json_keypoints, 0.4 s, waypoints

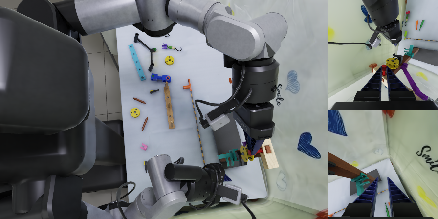R 455 -246 252, 76 -16 -63, -33 -93 -16, 28. L 476 -150 435, 3 -71 -70, -5 70 -72, 15. Camera 254 -169 970, 3 27 -96, 99 -12 0
{"right": {"points": [363.3, -227.3, 328.0, 462.4, -224.0, 256.3, 446.6, -268.9, 248.6]}, "left": {"points": [472.8, -64.6, 518.5, 475.6, -138.1, 422.1, 477.3, -162.6, 447.2]}}

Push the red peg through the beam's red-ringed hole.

{"right": {"points": [362.4, -227.6, 327.3, 462.1, -223.3, 256.3, 446.5, -269.0, 248.5]}, "left": {"points": [476.5, -65.1, 518.8, 479.9, -143.8, 427.7, 481.0, -157.7, 442.0]}}
